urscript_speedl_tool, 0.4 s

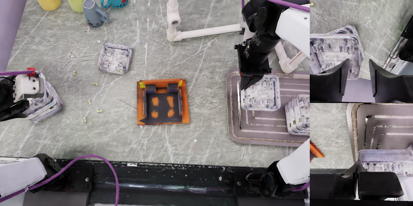R 248 611 275, -1 100 -6, 100 0 -5, 2. L -378 581 200, 36 93 10, 25 1 -97, 46. Camera 706, -2 94 34, 100 2 0

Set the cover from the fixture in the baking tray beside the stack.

speedl(in_tool([0.012, 0.022, 0.065, 0.01, -0.08, 0.06]), a=5) # right
rq_move(255) # right
speedl(in_tool([0.000, 0.000, 0.000, 0.00, 0.00, 0.00]), a=5) # left
rq_move(117) # left
